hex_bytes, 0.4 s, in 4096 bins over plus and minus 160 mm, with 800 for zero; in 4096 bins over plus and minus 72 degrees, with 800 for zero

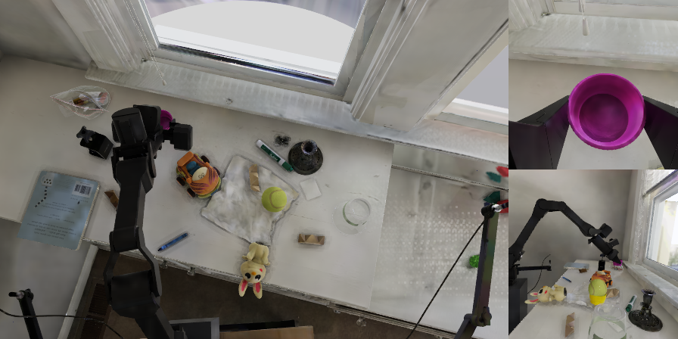R -241 966 424, 9 64 76, 99 1 -12, 52. Camera 1072, -1 96 29, 100 1 0

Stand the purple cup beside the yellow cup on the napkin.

6CEC554CB7B57F88408EC
